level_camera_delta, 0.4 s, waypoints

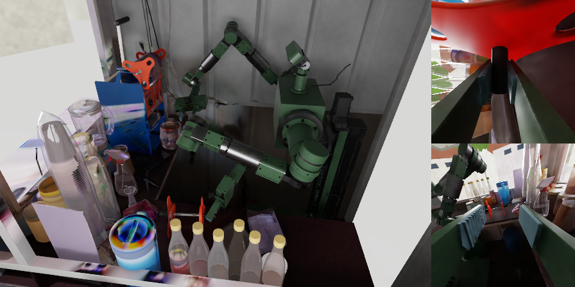R -138 665 1189, -14 15 -98, -97 20 17, 48. L -22 852 752, -51 33 -79, 0 92 39, 17. Camera 905, 0 56 83, 100 0 0

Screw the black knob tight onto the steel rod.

R500500500500500500499 L501501502500500500525
